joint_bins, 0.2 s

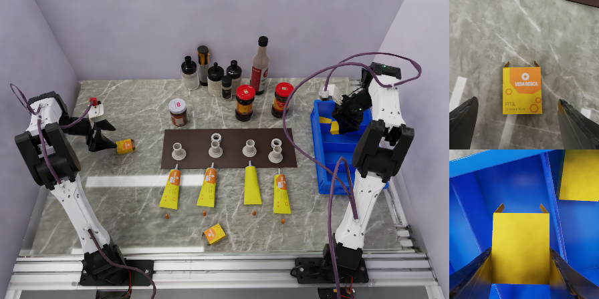R joints -17 132 125 -83 -24 -88, 444 -395 101, 13 40 -91, 95 -31 0, 42. L joints 26 132 109 -84 59 110, 422 368 83, 23 -84 -49, -97 -26 -1, 69. Camera -181 1 957, 53 -1 -85, -1 -100 0

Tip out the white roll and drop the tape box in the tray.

128 128 128 128 128 128 189 128 128 128 128 128 128 211
